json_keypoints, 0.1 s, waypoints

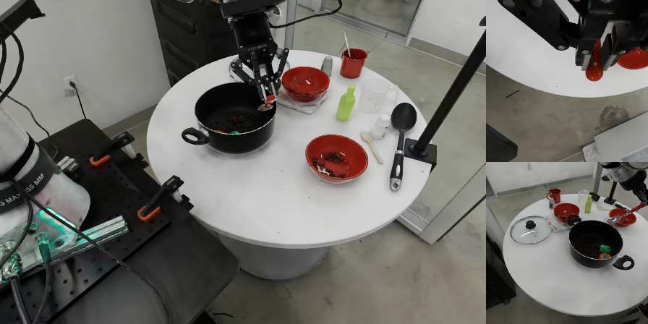R 456 -145 258, -36 -67 -65, 81 -57 13, 16. Camera 65 -463 625, 45 47 -76, 69 -72 -4
{"arm": {"points": [500.0, -64.8, 335.8, 441.6, -135.1, 256.0, 471.1, -155.6, 260.6]}}

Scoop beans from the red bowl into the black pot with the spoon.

{"arm": {"points": [460.3, -132.4, 334.4, 417.0, -184.8, 234.9, 431.9, -198.0, 237.4]}}
